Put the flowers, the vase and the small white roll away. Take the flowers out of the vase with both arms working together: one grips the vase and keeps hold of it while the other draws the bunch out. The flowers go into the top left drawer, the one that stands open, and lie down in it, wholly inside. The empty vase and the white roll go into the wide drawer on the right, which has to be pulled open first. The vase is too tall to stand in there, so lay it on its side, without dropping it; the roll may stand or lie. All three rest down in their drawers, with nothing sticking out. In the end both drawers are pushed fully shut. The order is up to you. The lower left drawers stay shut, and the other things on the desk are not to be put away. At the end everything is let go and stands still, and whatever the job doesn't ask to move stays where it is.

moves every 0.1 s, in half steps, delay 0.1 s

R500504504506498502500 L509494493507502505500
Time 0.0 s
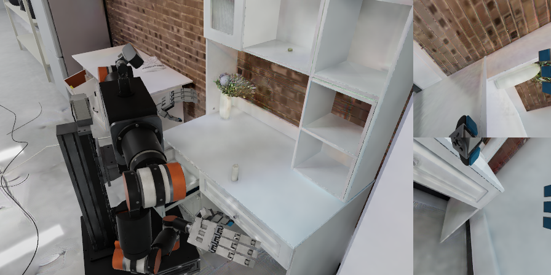C535 R529752441571564528463500593142e450744406 L464750675573562530557421525145e400748629

R499508508511498504500 L519490484512502507500
R498516516523496507484 L542478470524504514494
R498524525534492512484e454494514 L563468456536506523494e485502472
R497528529540492514489e446494517 L581468453540506525500e486502477
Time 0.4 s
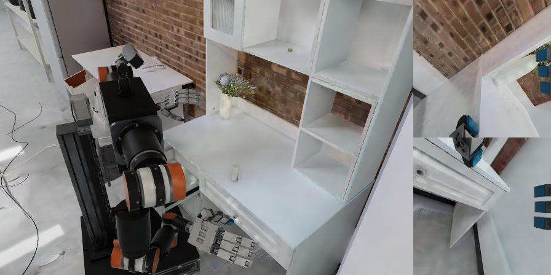C535 R529756445566562542459482590122e447744408 L473745670566564540566425510137e402747626

R493530527543496515487 L594476448541506527500
R494530532542496515484 L608484457541504527493
R495530535542496513487 L616494465539504526493
R494532536544498513485 L610496478540504525500e540484525
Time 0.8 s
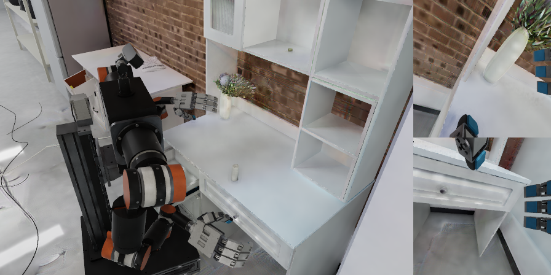C535 R528762452558550564460449576091e439743411 L496743660553562558581443486129e406744624

R493534538543498515487 L605496486542502525500e538482539
R494532541542500515484 L587498492543498526500
R494532543542502515487 L576494494543496522500
R495534545543502515492e502502516 L563494493544490513500
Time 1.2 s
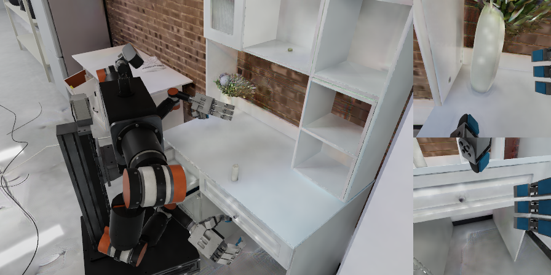C535 R527770461553532578467422554061e436742414 L516743659540549577591468473130e414741627

R495534545543504517495e507504514 L549498490546484510500e499496491
R495532550540506518500 L535502484543482506500e482506491
R494532552540508518500 L524502484542482502500
R495528550536510517500 L516502483528488500500
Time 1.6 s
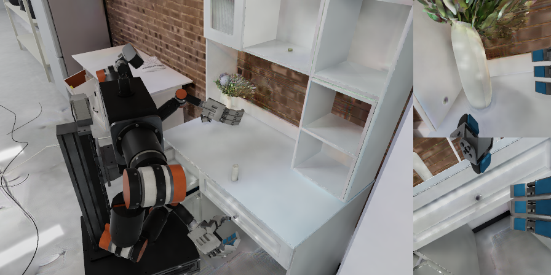C535 R526777471554515583479407530057e436743418 L524743658527524593595480477130e415739625

R496526548534512518500e519506527 L509502489515494500500e485506509
R497518535523508512500e527508513 L504502495507496499500e487510533
R500508522513504505500
R501504509507502503500
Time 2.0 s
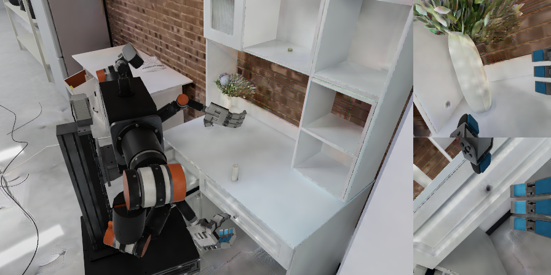C535 R525782480559502581492401509057e438744423 L526743656523513597596482480130e413740624

Le498502510
Le498502510
hold
hold
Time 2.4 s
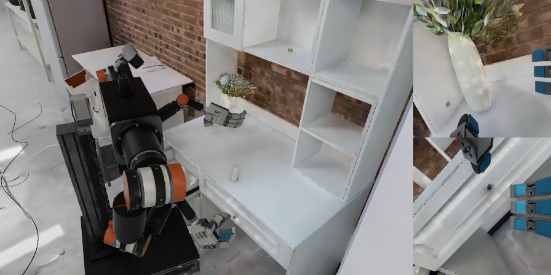C535 R525782480559501581492401508057e438744424 L526743656523513597596482480130e412740625

hold
hold
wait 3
R506502507 L502500516
R513502512 L505500530
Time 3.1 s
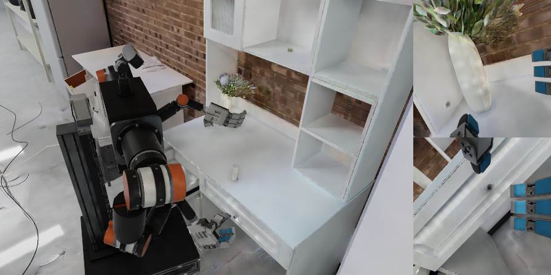C535 R525782480559501581492401508057e440744425 L526743657523513596596482480130e413740628

R525502523500500500492 L509498562
R537506532500500500492e559512524 L514498588e514490577
R534502529500500500496e560512516 L515498590502500501494e515486575
R527496524 L516498584502500501494
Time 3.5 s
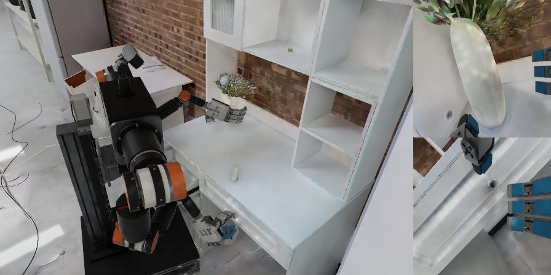C535 R532783486559502581492401508047e446745428 L529743673523513596596483479127e415738639

R516498513 L514498568500498500495
R508500507 L511498554500500500495
R507500505500500500478e530504495 L508500540500500500481
R505498504500500500477e535504493 L507500531500498500483
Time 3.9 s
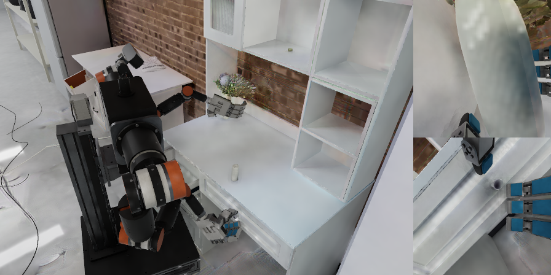C535 R534784488559502580493401508019e451746430 L531743686523513597596483480100e418736647

R507498505498498499484 L504498517500500500473
R507498505501500498479 L501498507500500500471
R503498503 L501500503500500500471
Re510500496 L500500500500500500470
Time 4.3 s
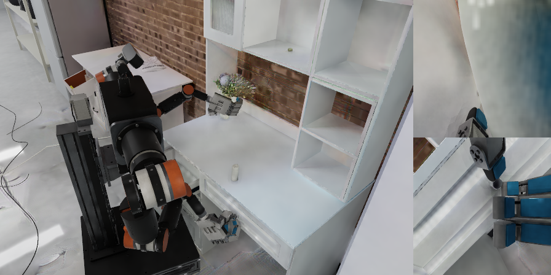C535 R535784488559503580492401509000e455746429 L532743688522513597596483480036e419735649

R500500500500500500500 L500500500500500500505
R500500500
hold
hold
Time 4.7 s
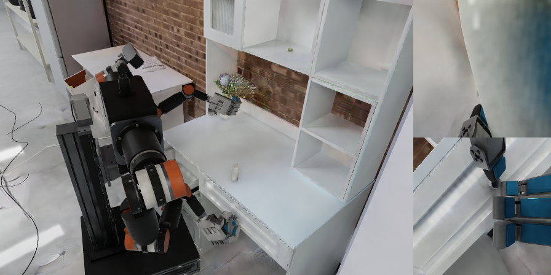C535 R534785487559503580493401509000e456746428 L532743688522513597596483480036e419734649

R498496499500500500518 L500494496500500500463
R496494499500500500518 L500490489500500500463
R497496501500500500526 L499482470
R500498504500500500518 L500474452
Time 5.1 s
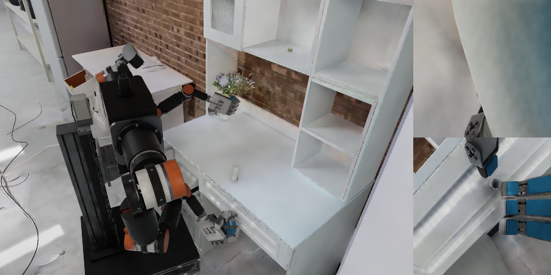C535 R534784487559503580493401509026e456746428 L532741685522513597596483480005e419735646

R503498508e523500501 L504478432
R503500508e529500499 L504482415
R506500507500500500492 L502486408500506500500
R506502507500500500492 L501488408500514500500
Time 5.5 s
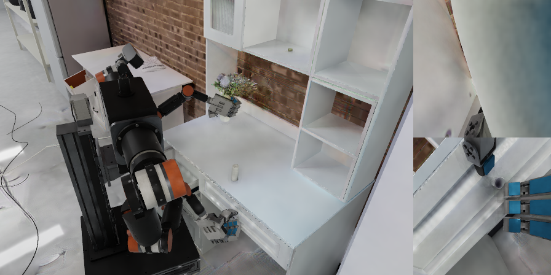C535 R535784489560503580493401509031e459746428 L532737667524513596596483478005e420735639

R504502506500500500493 L498494404500526500500
R503500503500500500495 L495498401500536500500
R502500501500500500494e519500495 L493502400500540500500
Re522500494 L491502399500542500500
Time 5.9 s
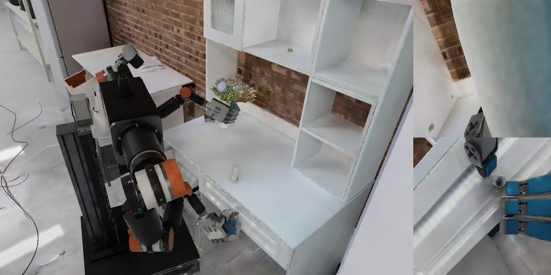C535 R535785489560503580493401508016e460746429 L532736645548513587587483455005e418737637

R501498503501498498495 L490502401500544500500
R501498503501500498495 L492502402500544500500
R500500500500500500493 L493502405500542500500
R500500500500500500492 L494502407500540500500
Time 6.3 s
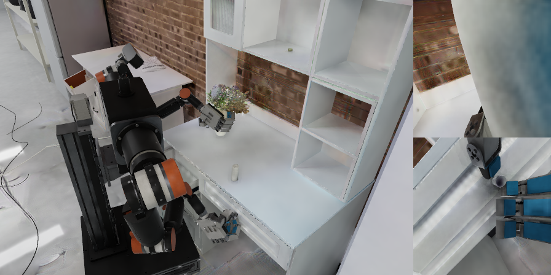C535 R535785489560503580493401509005e462746429 L530736626571513569570483431005e418736639

L494502435500528500500
Re519500495 L496498462500516500500
Re519500495 L499500482500508500500
hold
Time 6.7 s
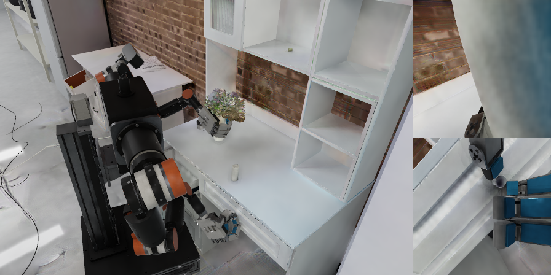C535 R535784489560502580493401508000e464746428 L529736613583513554555483418005e420735640

hold
hold
hold
hold
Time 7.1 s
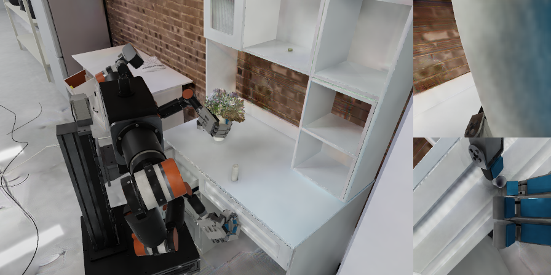C535 R535784489560502580493401508000e464746428 L529736613583513554555483418005e420735640

hold
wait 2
R497500497
R492500493
R472500478
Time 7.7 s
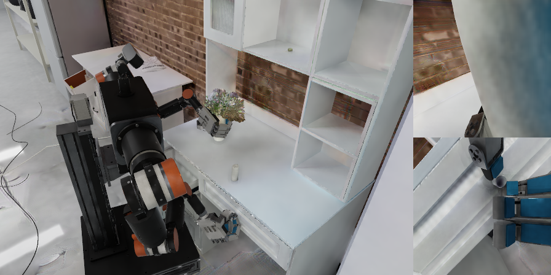C535 R534784489560502580493401508000e463746426 L529736613583513554555483418005e420735640

R456500465
R443502455
R435502448
R433504447
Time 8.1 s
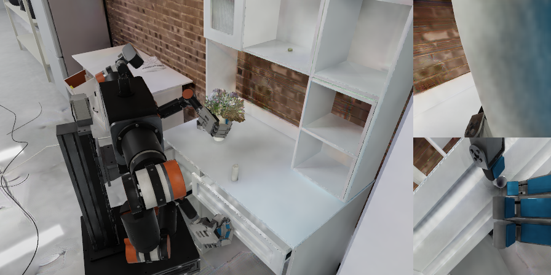C535 R525784481560502580492401508000e457746419 L529736613583513554555483418005e420735640

R431504446
R431502446
R431502446
R431502446
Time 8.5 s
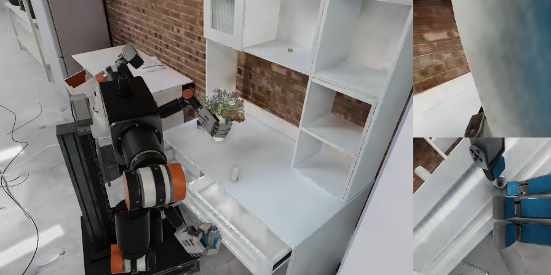C535 R510784470560502580492401508000e447743407 L529736613583513554555483418005e420735640

R433502447
R433502447
R431502446e447462449
R434502450e450460454
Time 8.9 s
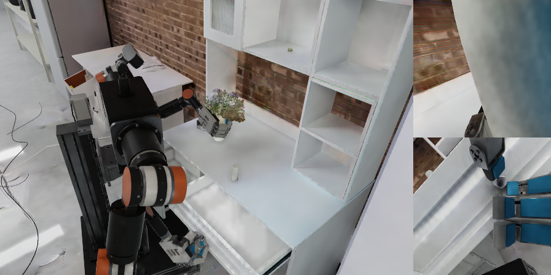C535 R493784457560502580492401508000e437737394 L529736613583513554555483418005e420735640

R436504450
R456502465
R474502479
R489502491500500500525
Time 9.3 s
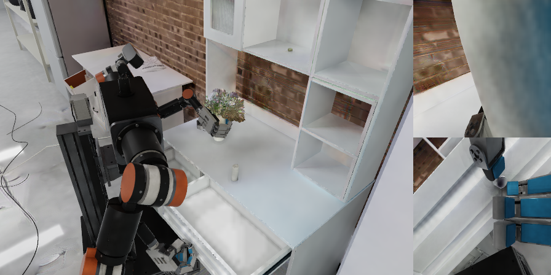C535 R484784449560502580492401508000e431731388 L529736613583513554555483418005e420735640

R496500499500500500525
R498500499499500502511
hold
hold
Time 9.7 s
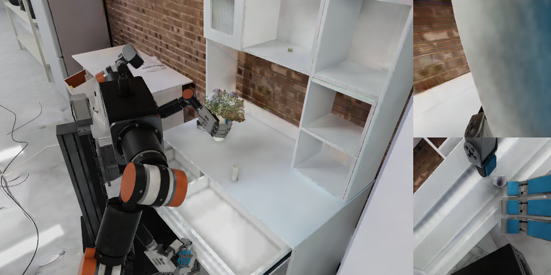C535 R483784449560503580493401508023e431731387 L529736613583513554555483418005e420735640

hold
R500500500500500500526
R500500500500500500526
R500500500500500500511
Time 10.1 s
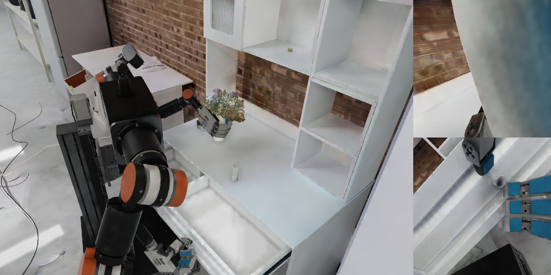C535 R483784449560503580493401508040e431731387 L529736613583513554555483418005e420735640

hold
hold
hold
R489496489
R476492480
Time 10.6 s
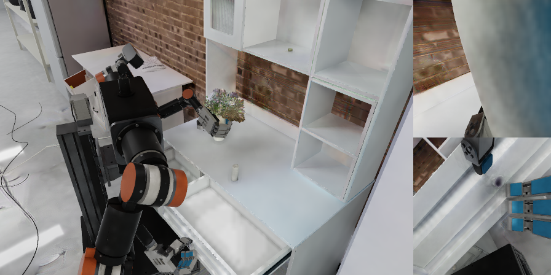C535 R482784448560502580493401508046e430729386 L529736613583513554555483418005e420735640

R463462481494490493500
R455434484488482487500e469460470
R460412497482474480506e471462475
R468396511477470476505
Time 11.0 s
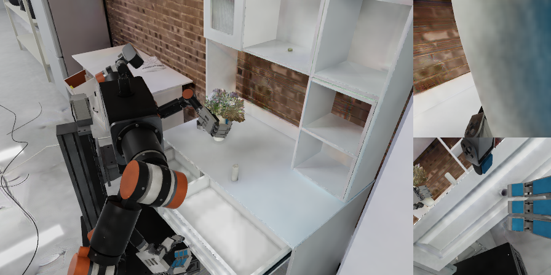C535 R475773445551503586484402514048e426724381 L529736613583513554555483418005e420735640

R478396521476470473506
R482398527476470473500
R494406536477472471505e477482497
R503414546478474469500e474484505
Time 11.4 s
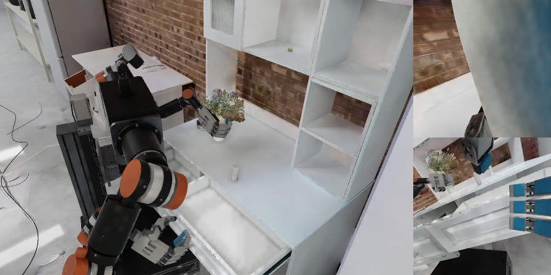C535 R471747452528513595455414525055e424721380 L529736613583513554555483418005e420735640

R511426552473478470505
R519436559474480468500
R529448568477480467505
R535458574474480468500e502526533
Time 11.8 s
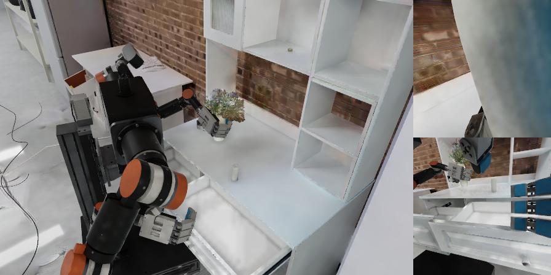C535 R475733466516529594431435532060e423724384 L529736613583513554555483418005e420735640

R540466578472482467506e507528537
R543474580471482469505
R551480583471480469505
R555484583471478471500
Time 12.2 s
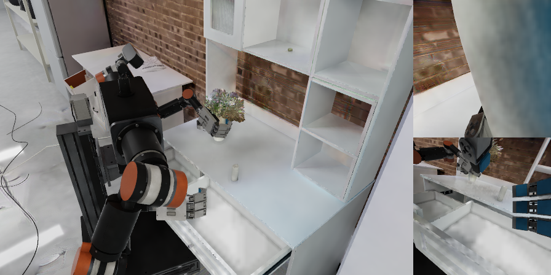C535 R482728482512546588415458533065e427731391 L529736613583513554555483418005e420735640

R560488582472476474505
R560490580472476474505
R563492575472474474506
R564494571471472475500
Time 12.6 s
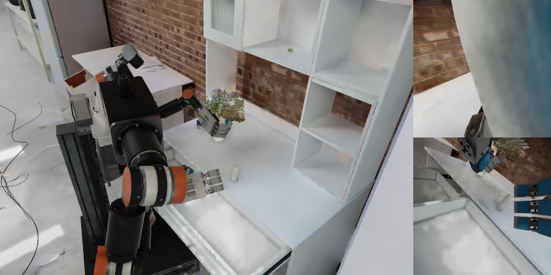C535 R497727502506566575403487520071e442740398 L529736613583513554555483418005e420735640

R563496564470470477500e570518513
R563494558473470481500e574512510
R563498547473470482500
R558496543473464481500
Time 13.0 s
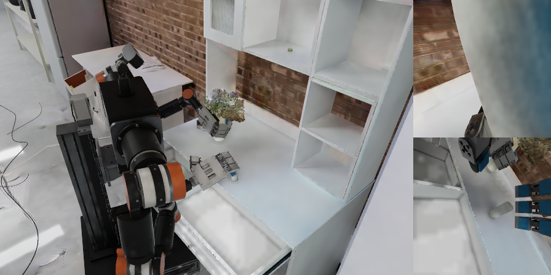C535 R510727516501581558400504496073e460743400 L529736613583513554555483418005e420735640

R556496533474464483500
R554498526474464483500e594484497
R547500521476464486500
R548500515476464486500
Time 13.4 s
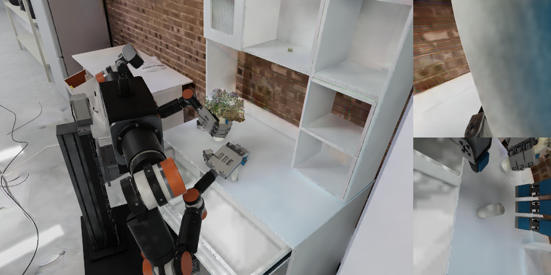C535 R519728522497591542406511469073e480740399 L529736613583513554555483418005e420735640

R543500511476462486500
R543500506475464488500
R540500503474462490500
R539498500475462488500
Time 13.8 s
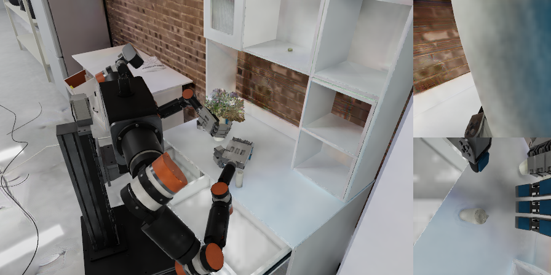C535 R528729525494598519423508437073e506726399 L529736613583513554555483418005e420735640

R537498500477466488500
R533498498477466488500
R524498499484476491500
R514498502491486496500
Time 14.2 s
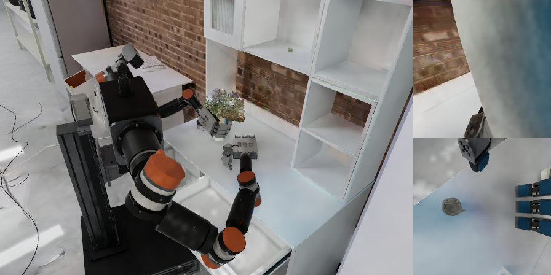C535 R534730524499600502441501419074e519714402 L529736613583513554555483418005e420735640

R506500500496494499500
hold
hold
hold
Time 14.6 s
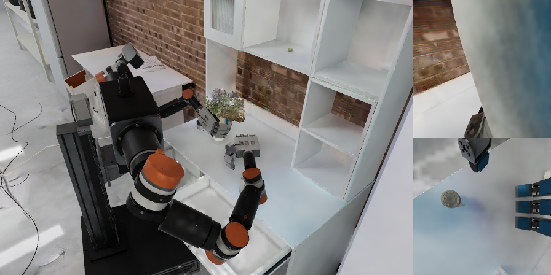C535 R535730524500600500443500418073e520712403 L529736613583513554555483418005e420735640

hold
R505500483
R512500466
R525500432
R535500402
R529530428
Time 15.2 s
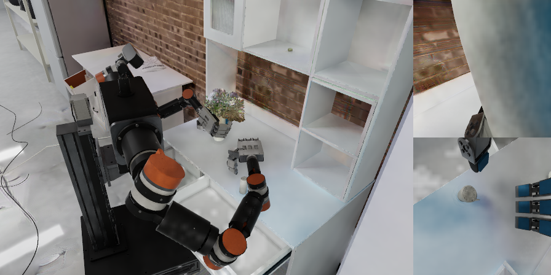C535 R540730510500600500444500417073e517714397 L529736613583513554555483418005e420735640

R516556461
R502560484499500502493
R498560499499500502493
R500542506499500502479
